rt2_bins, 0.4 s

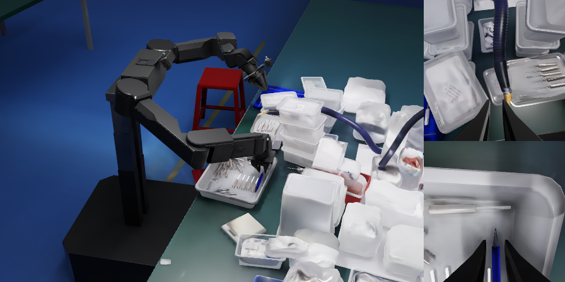R 635 -161 23, 9 19 -98, 99 -15 6, 22. L 598 164 226, 64 -19 -75, -28 -96 0, 15. Base. Camera 734 -1752 1248, -16 81 -56, 98 19 0

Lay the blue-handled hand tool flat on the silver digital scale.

0 131 117 139 131 125 127 193 128 128 128 128 128 128 217 128 128 128
